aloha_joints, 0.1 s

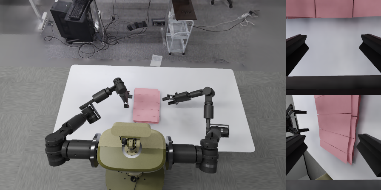R joints -61 60 86 -78 83 102 12, 457 -229 132, 1 78 -62, 0 -62 -78, 76. L joints -136 -103 146 -70 -37 96 29, 467 77 66, 0 -17 -99, -100 1 0, 76. Camera -142 -41 1379, 46 0 -89, 4 -100 2
[-2.375, -1.790, 2.557, -1.223, -0.652, 1.684, 0.513, 0.98, -1.068, 1.043, 1.508, -1.362, 1.444, 1.775, 0.202, 0.98]

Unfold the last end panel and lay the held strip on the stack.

[-2.394, -1.786, 2.546, -1.248, -0.667, 1.716, 0.503, 1.00, -1.068, 1.043, 1.508, -1.362, 1.444, 1.775, 0.202, 1.00]
